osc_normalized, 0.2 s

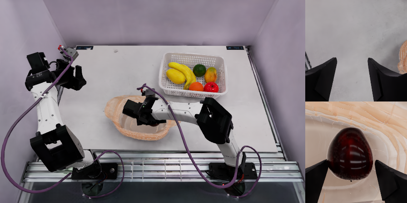R 237 46 58, 58 -12 -80, 3 -99 16, 83. L 340 369 240, 74 -34 -59, -41 -91 0, 58. Camera -204 30 933, 52 2 -85, 0 -100 -2

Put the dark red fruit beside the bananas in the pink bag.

[-0.002, 0.014, 0.123, -0.008, 0.006, -0.002, -1.00, 0.000, 0.000, 0.000, 0.000, 0.000, 0.000, -0.40]
